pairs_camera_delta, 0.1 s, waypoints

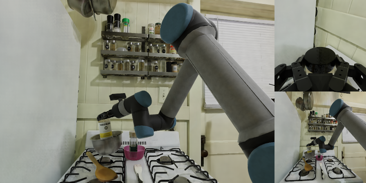R -179 141 788, -73 38 56, 60 -3 80, 61. Camera 294, 2 -100 8

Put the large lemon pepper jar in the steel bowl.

position x=+3 y=+12 z=+0 rotation rx=-0.1 ry=+0.2 rz=+0.0 grip=-40
